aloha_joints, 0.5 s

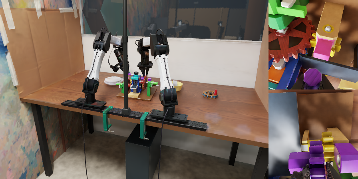R joints 36 122 111 -71 4 33, 371 2 140, 14 1 -99, 4 -100 0, 13. L joints -3 122 106 -85 31 -97, 366 142 144, -20 -50 -84, 96 6 -26, 14. Camera -982 -405 575, 88 32 -36, 34 -94 0
[-0.058, 2.133, 1.846, -1.486, 0.549, -1.690, 0.15, 0.621, 2.136, 1.935, -1.239, 0.071, 0.567, 0.14]

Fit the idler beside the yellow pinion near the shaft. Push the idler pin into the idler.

[-0.058, 2.133, 1.846, -1.486, 0.549, -1.690, 0.00, 0.614, 2.100, 1.877, -1.200, 0.076, 0.580, 0.00]
